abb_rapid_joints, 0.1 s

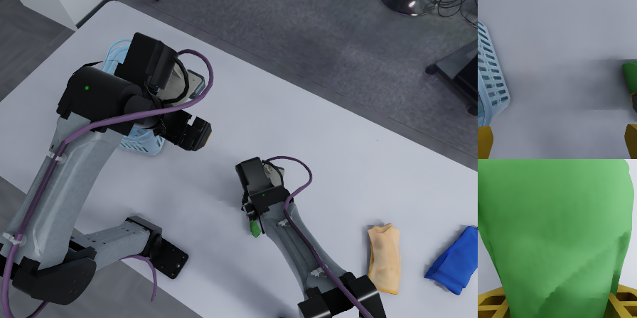R joints 52 103 64 -38 10 35, 246 35 36, 28 7 -96, 26 -96 1, 45. L joints 6 70 86 -81 3 6, 247 249 270, 42 -1 -91, -1 -100 0, 89. Camera 51 -7 803, 33 20 -92, 52 -86 0
T_ROB_R: MoveAbsJ [51.9,103.0,64.1,-38.0,9.9,35.1], vmax, fine, tool0;
T_ROB_R: g_MoveTo 45.0;
T_ROB_L: MoveAbsJ [6.1,70.2,85.8,-81.1,2.8,5.8], vmax, fine, tool0;
T_ROB_L: g_MoveTo 89.0;

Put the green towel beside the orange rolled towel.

T_ROB_R: MoveAbsJ [51.9,100.4,69.0,-45.6,10.1,35.6], vmax, fine, tool0;
T_ROB_R: g_MoveTo 41.0;
T_ROB_L: g_MoveTo 89.8;
